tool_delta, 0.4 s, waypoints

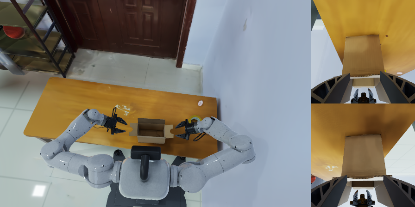R 174 1249 452, -76 64 4, -5 0 -100, 55. L -193 1249 477, 76 65 -5, 6 0 100, 56. Camera 1406, 2 88 48, 100 -2 0

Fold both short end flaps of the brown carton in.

R515499512501500500499 L512498516500500500499
